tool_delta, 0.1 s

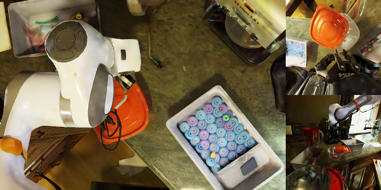R -195 858 106, 2 100 -2, -76 3 65, 29. Camera 999, -15 99 5, 99 16 0

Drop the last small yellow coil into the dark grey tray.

R512447500497500497501
